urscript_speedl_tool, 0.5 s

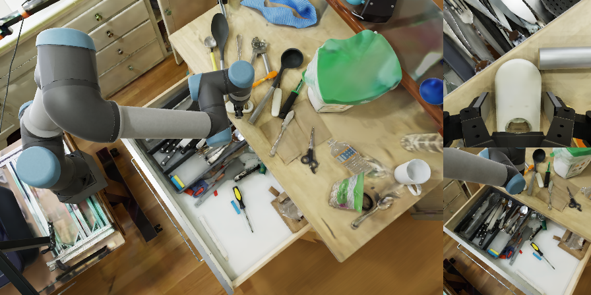R 58 1173 406, 0 100 1, -3 -1 100, 58. Camera 1410, 0 98 21, 100 0 0

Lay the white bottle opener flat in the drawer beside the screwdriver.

speedl(in_tool([0.000, 0.000, -0.009, 0.00, 0.00, 0.00]), a=5)
rq_move(202)
